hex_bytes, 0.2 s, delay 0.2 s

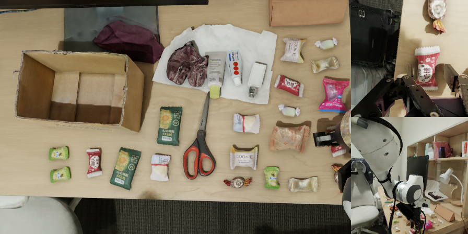R 229 848 91, -2 100 1, -99 -2 -13, 49. Camera 868, -15 97 17, 99 15 0

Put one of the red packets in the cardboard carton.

7FF80282D80080080072E
